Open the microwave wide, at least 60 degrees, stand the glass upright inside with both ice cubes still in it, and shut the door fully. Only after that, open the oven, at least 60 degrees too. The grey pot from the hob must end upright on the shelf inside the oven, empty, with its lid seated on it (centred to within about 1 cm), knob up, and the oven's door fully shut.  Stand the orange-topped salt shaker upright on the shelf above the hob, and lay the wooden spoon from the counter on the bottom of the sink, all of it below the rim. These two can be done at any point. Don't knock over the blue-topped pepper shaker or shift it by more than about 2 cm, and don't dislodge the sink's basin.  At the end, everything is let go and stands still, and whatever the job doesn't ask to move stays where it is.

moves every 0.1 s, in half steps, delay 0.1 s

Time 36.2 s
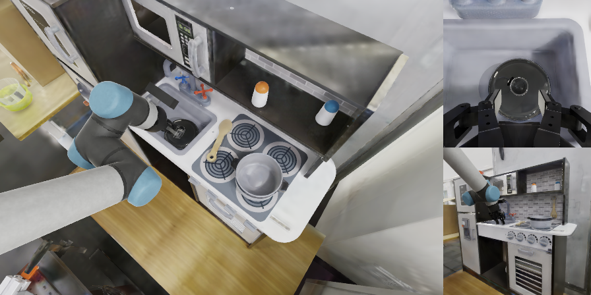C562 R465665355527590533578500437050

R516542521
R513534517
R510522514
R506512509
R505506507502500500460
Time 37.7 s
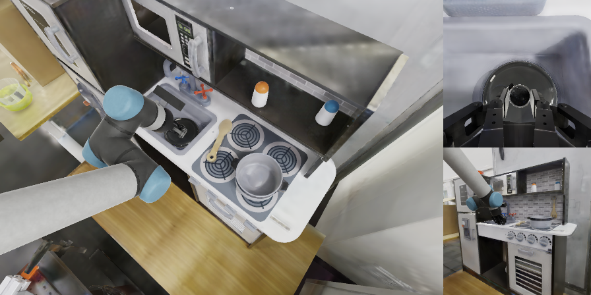C562 R467670358527590534578501437029

R505354493
R505366493
R505382493
R503416494
R501444496
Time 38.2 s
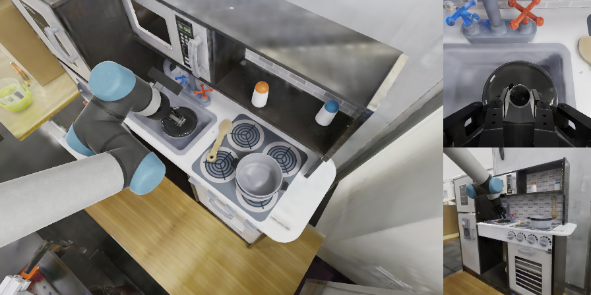C562 R468653358527590534578501437029

R500466498
R500478498
R500486498
R500494498
hold
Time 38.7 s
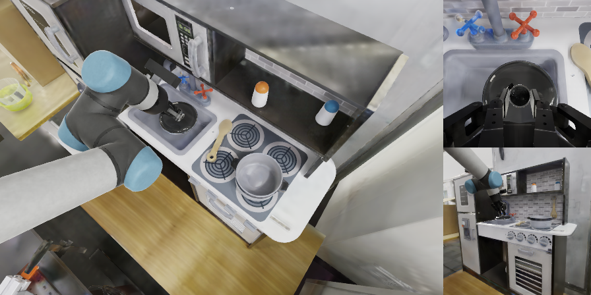C562 R468647357527590534578501437029

hold
R500506500
R500506500
R500506500
R500506500
R498508500
R498508498
R498506498
R500506500
R500504500
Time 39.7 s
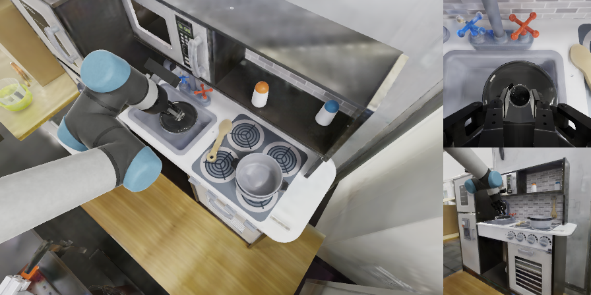C562 R468647357527590534578500437029

hold
hold
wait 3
R508488491
R514480482
R533454457
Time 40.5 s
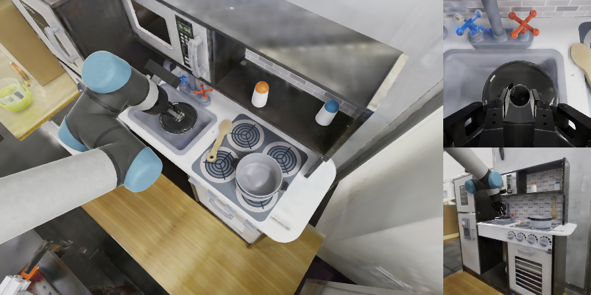C562 R469648357527590534578500437029

R551430434
R577416407
R599410389
R617426380
R629444378
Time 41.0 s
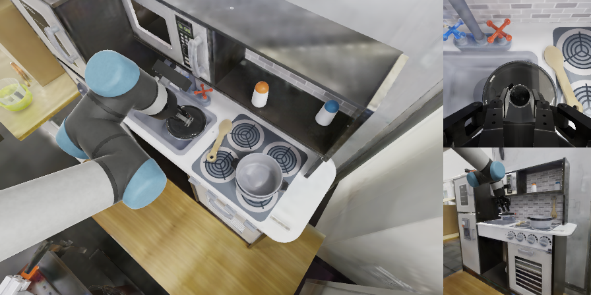C562 R478639347527590533577500437029

R635464381
R638480386
R641488389
R643492391
R645496391
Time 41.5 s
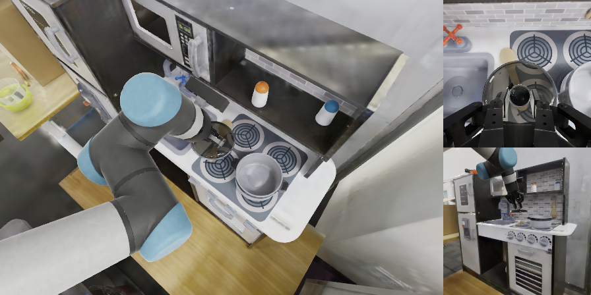C562 R498635329527590533577500437029

R645500391
R635506402
R623512412
R594520435
R570524452
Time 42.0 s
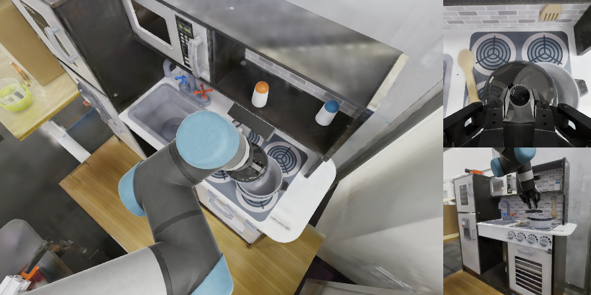C562 R519635313527590533577500437029

R546526470
R532526482
R520518492
R513510496
R508504500502498498521
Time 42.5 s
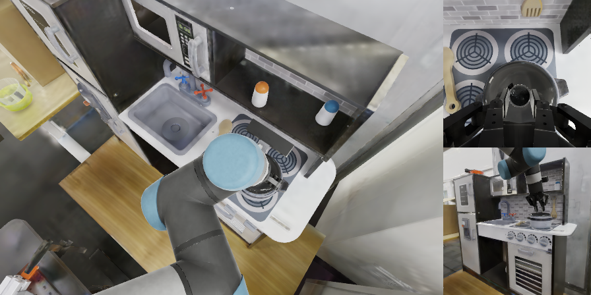C562 R526640308527590533577500437029

R504500501502498498521
R504498503502498498521
R502498502502500500521
R500498502500500500519
hold
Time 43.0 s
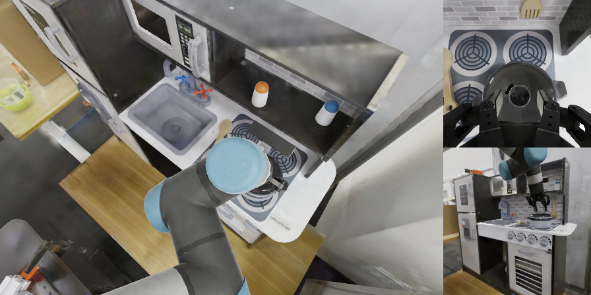C562 R527640308527590534578500437048

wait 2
R495488495
R490474490
R478460477504506503500
R466448465507512503500
R447466449519530508500
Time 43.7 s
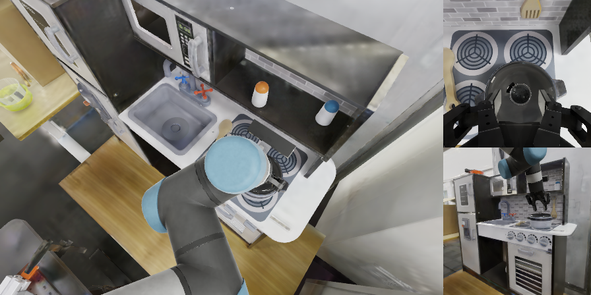C562 R526638307527590534577501437050

R430488438530546514500
R417512431539562518500
R408532425545574521500
R406548427550580524500
R406560429552582526500
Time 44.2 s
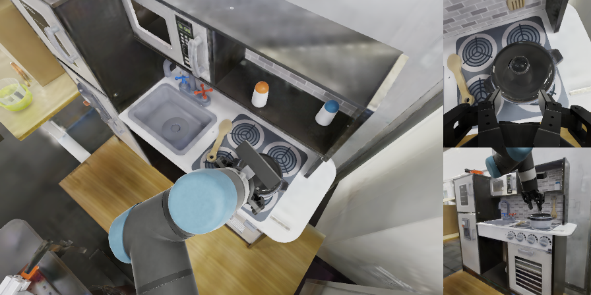C562 R516638298530586541559517421050

R410576436554582529496
R414588441555582531500
R422604450555580533492
R427618457556580535492
R435640467556578537489
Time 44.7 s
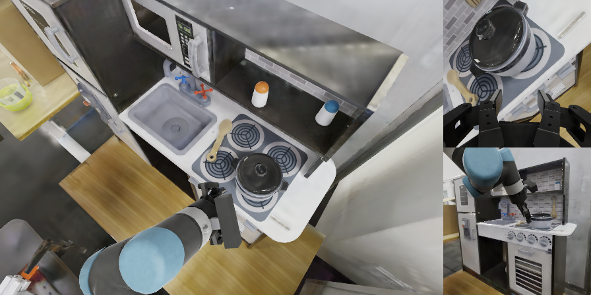C562 R503650289537579549517546413047

R441656477558578540490
R448668484558574540488
R453674491556572539489
R475660512547558533492
R495646527536546527494
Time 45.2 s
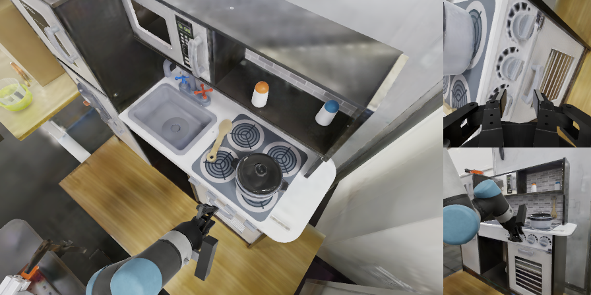C562 R496673286543571555474569432035

R512616541523530517500
R525594548514516511500
R526568544507508505500
R525552537
R519538528
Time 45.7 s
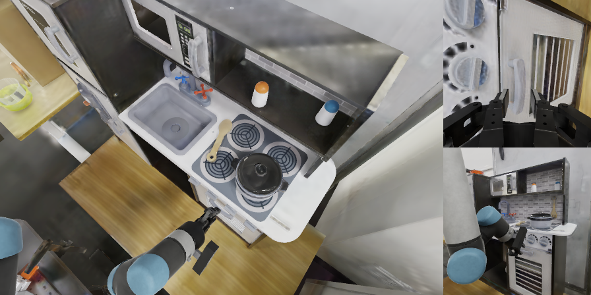C562 R497690292545568557457573447030

R516528521
R511520514
R506512509
R503506505
R502504502
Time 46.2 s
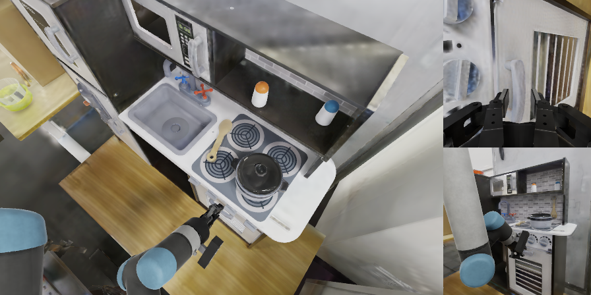C562 R500694295545568557457573447030

hold
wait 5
R495502493500496500500
R492506488500494500500
R487506473500480500500
R481506462500470500500
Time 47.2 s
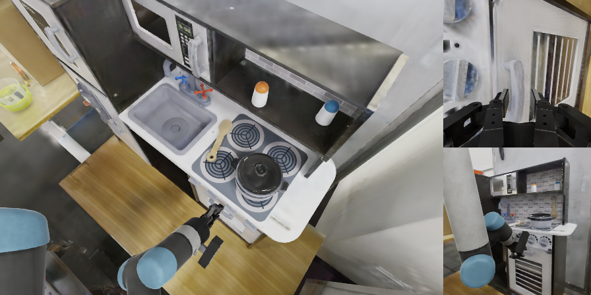C562 R500695294545568557458573446030

R479504441495452503500
R476500424493440505500
R477498408486426508500
R481496397482418509500
R489492390480414506500
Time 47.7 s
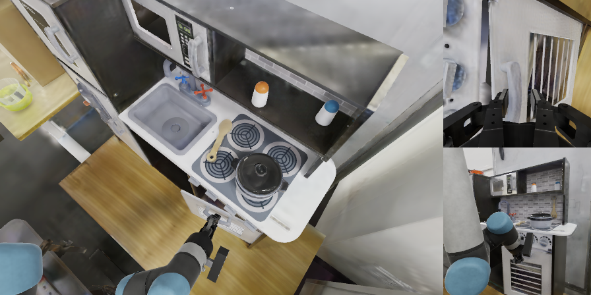C562 R497696285528572564472570434030

R498490385478410506500
R509488388479410502500
R519486390479412502500
R531486394486412499500
R538486397490412498500
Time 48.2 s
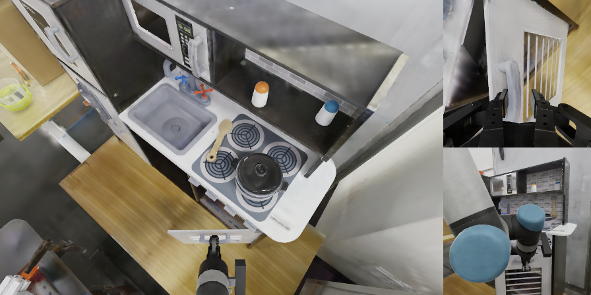C562 R497697269497580560504560420030

R552486400496410499500
R562488402498408500500
R570490410500410500500
R575492417502412500500
R565494435502428500500
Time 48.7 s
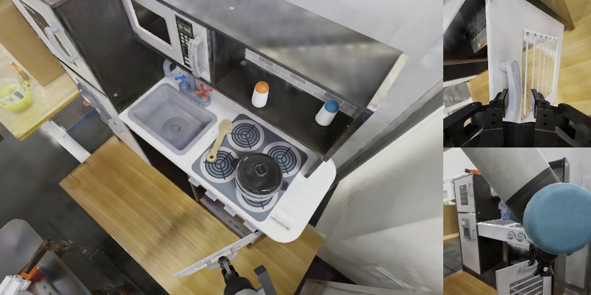C562 R505696255471582549541557429030

R555494449502442500500
R537496466502462500500
R522496480502478500500
R512498488500488500500
R505498493
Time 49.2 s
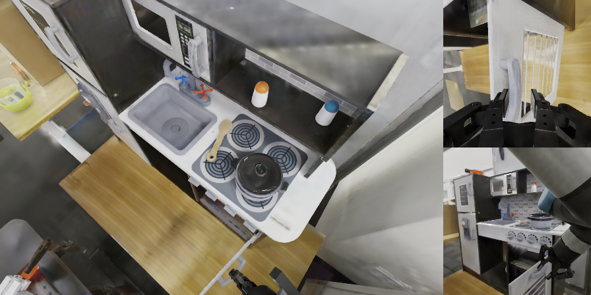C562 R513695248459582540559557443030

R503500496
hold
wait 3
R505488497
R510478492
R519452485
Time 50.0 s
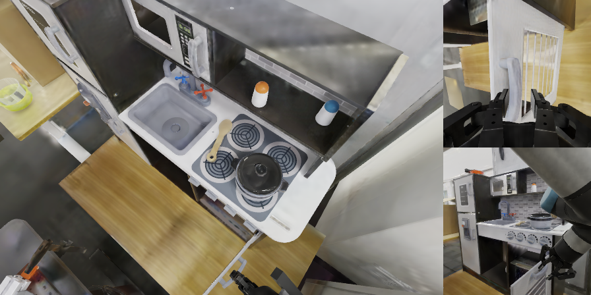C562 R513695247458582539560557444030

R527426477501500496500
R517406497497494481500
R504392519494488466500
R484384554488480447500
R466380581485476432500
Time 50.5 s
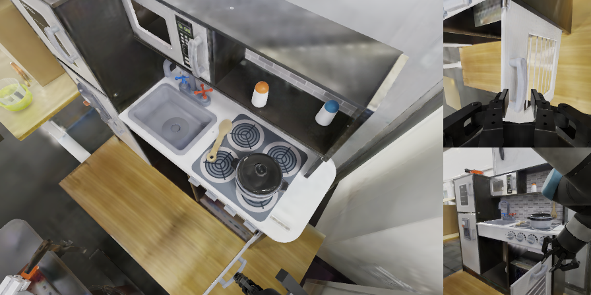C562 R516685246461585537564553445030

R455382599483472419500
R446386610480470413500
R444394613480468411500
R443402615481466409500
R443408615481466409500
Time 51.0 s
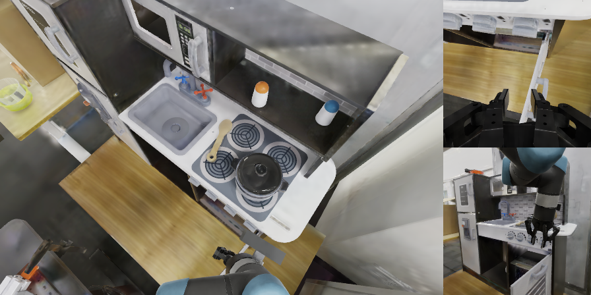C562 R509669261494597525587518454030

R445412616481466409500
R445414616481468409500
R446416614481468409500
R450422615481468407500
R453426615481466407500
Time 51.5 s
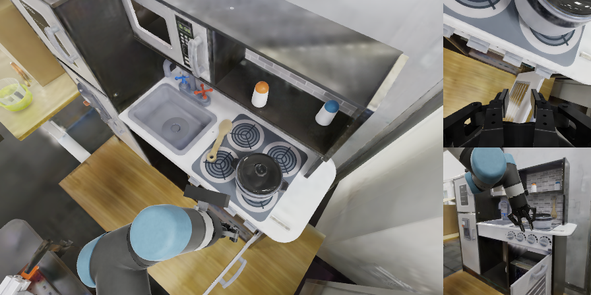C562 R502658278535592517591470471030

R461434619481466407500
R467442620481466409500
R475452621481466409500
R481462621480466411500
R488472618482468413500
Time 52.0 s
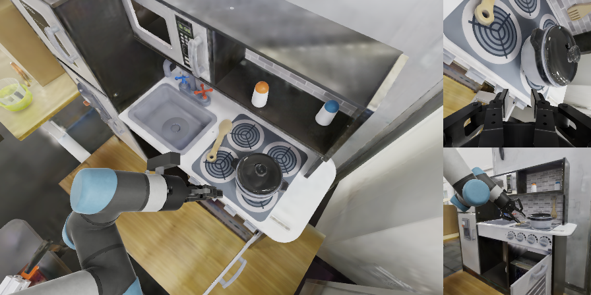C562 R498648297572567519569428492030

R494480615482470415500
R498486595487476430500
R499492577488480445500
R498496551493488464500
R498498530496492479500
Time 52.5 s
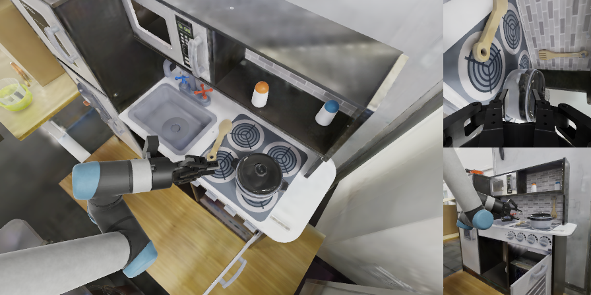C562 R497645312589536526536407507030

R499498516498496487500
R498498508499498494500
hold
hold
hold
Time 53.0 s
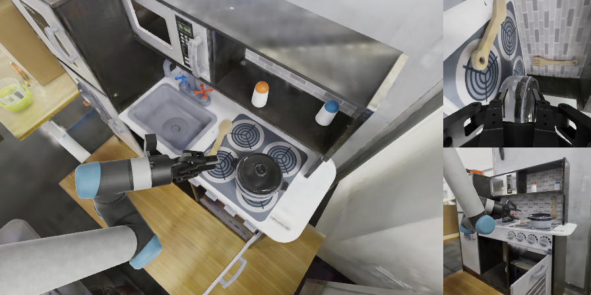C562 R497645315591530528529405509030

hold
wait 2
R510504502
R518506503
R537512509
R552518514
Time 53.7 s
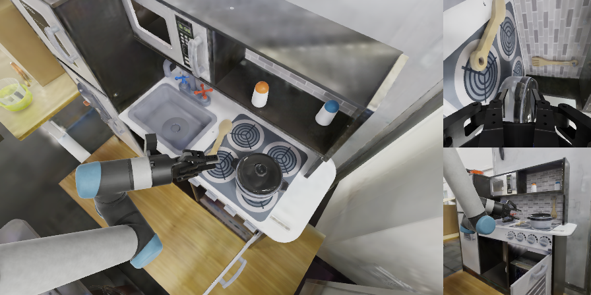C562 R498645316591530528528405509030

R558520517
R558520517
R550518514
R544516513
R537514511
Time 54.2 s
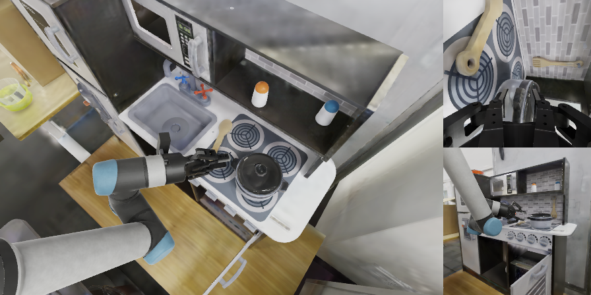C562 R505648318591530528528405509030

R531512508
R521508506
R514506503
R508504502500500502470
R506502501500500502470
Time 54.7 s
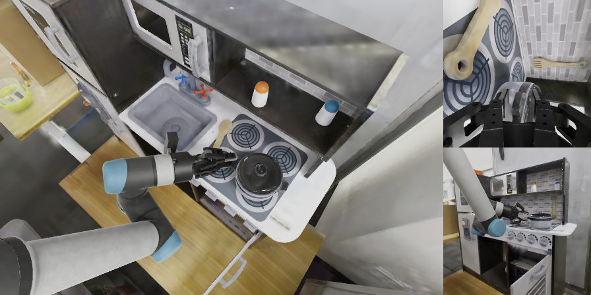C562 R509649319591530528528405509030

R504502501500500502470
hold
R502500500502500500481
R502500500502500500487
R502496500503500494487
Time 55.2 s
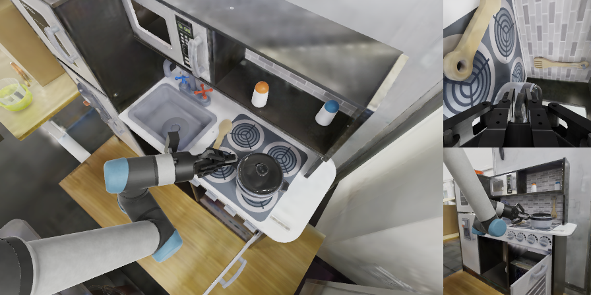C562 R510649319591530528529405509013

R500490500504500489487
R500478500507500475490
R500468500511500463490
R494454491511500463490
R487444485508500469490
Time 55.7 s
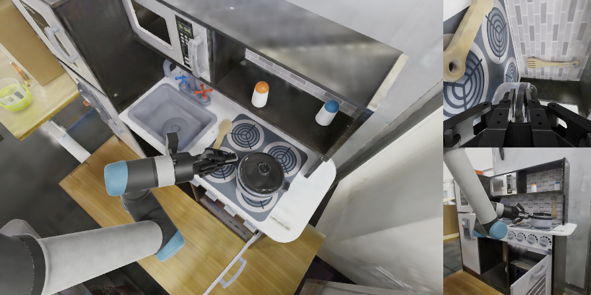C562 R510647319593522529521402506011

R481446480506500479489
R480450478503500486489
R485462483502500492490
R488472488
R493480493
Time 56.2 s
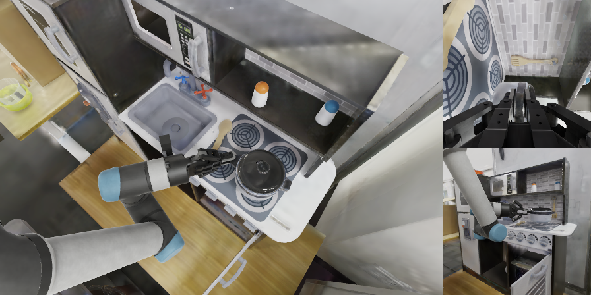C562 R508641317595511529511401503011

R495486495
R496488497
R496490499
R496492499
R498494500
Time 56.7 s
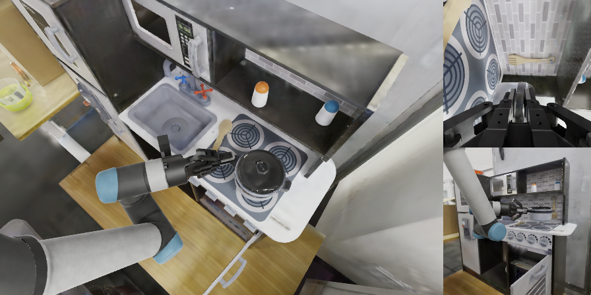C562 R508639316595510530510401503011

R498496500
hold
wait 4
R489502492500504500490
R479502482
R447504455500512500490
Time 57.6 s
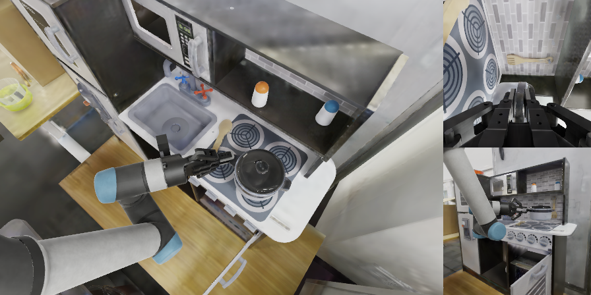C562 R507638316595510529509400503011

R422504430500518500490
R387506401500526500490
R363506378500532500490
R359530373500534500490
R363554376500532500490
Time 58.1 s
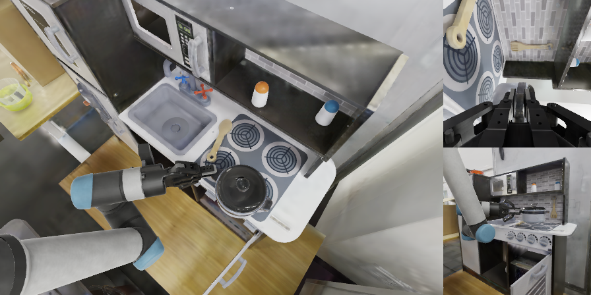C562 R494639305598510520510400502011

R393602402500526500490
R422646428500518500490
R451684456500512500490
R472710474500506500490
R485724485
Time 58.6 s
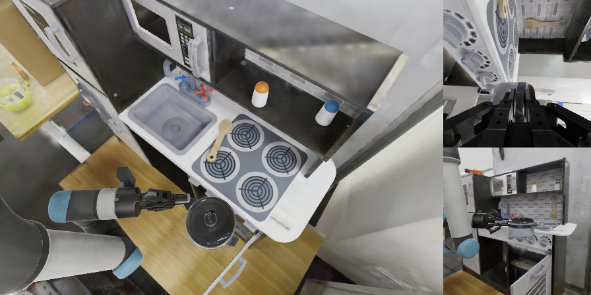C562 R479655292599509508509400501011

R492732490
R495734495
R497734495
R515708515500492502490
R532682535500482502490
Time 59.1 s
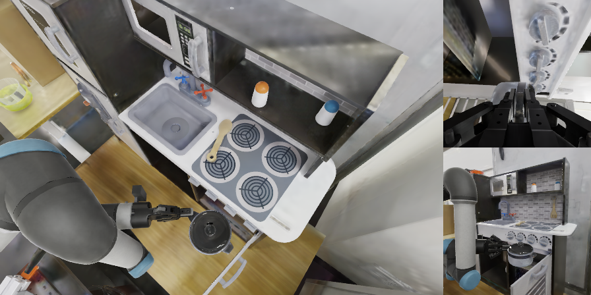C562 R479688291599509507509400501011

R561634567500466502490
R584594593500454502490
R601560613500444500490
R611540623500438500490
R611530623500438500490
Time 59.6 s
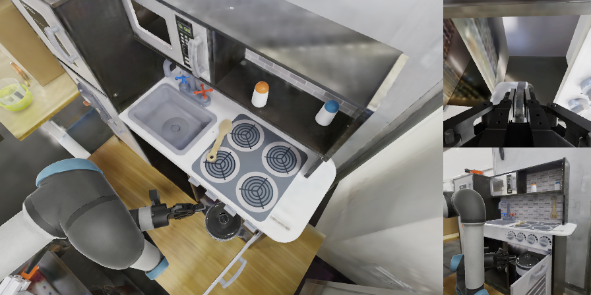C562 R488706302596510525509400502011

R608526618500440500490
R586530594498454502490
R564538569498466502490
R543540543498480502490
R526540525500488502490
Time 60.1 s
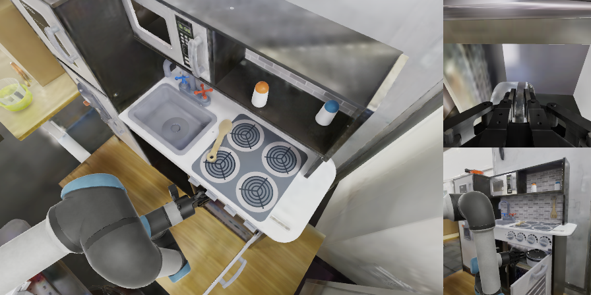C562 R502710319586509550508400505011

R514532513
R507524505
R504518501500500500520
R502514498500500500520
R500512498500500500520
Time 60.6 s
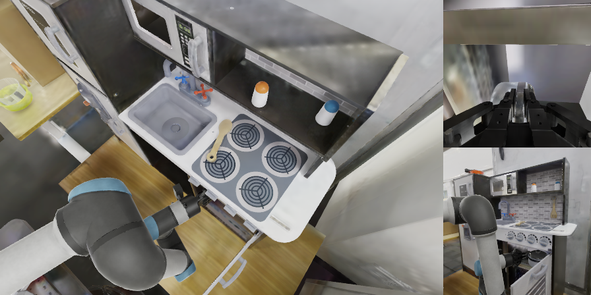C562 R505713322584510554508400505011

R500508498500500500520
R500504498500500500513
hold
hold
hold
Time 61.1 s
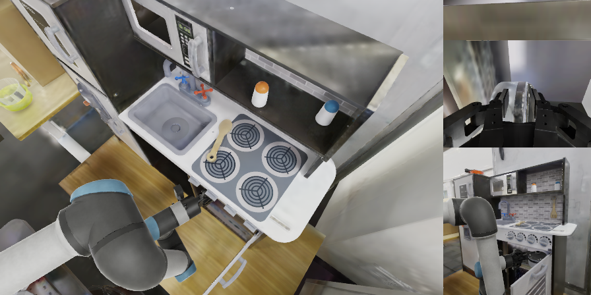C562 R505715321584510553508400505030

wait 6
R500496502
R489494494500506500500
R478494486500510500500
R451492466500522500500
R426490449500534502500
R419478432495542515500
R420466419490546531500
R437450413484546550500
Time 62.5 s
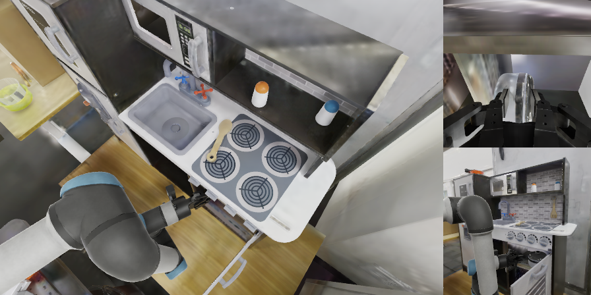C562 R497714316590512543511401505030

R453436407479544565500
R470420401475538577495
R480406392474534585495
R499388378474516583482
R516372365474502581482
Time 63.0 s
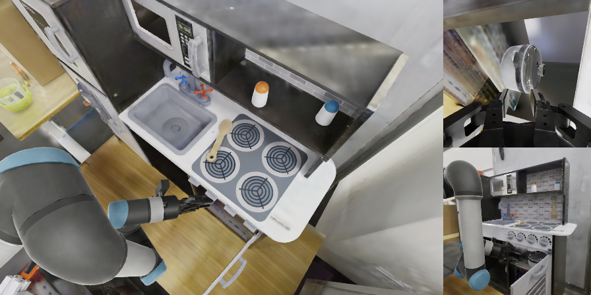C562 R492703303586546521545411509028

R533374348479482569476
R547380338482468562477
R560408324485456546484
R570434316489448535488
R577462309494444523495
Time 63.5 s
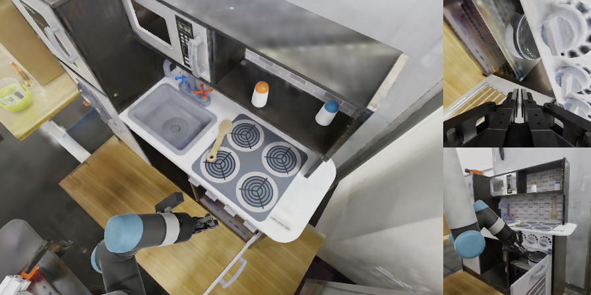C562 R498686280563575520571434525004

R582484304495442515500
R581496310496444509500
R580504316497444507500
R567526350499454506500
R557546383499464504499
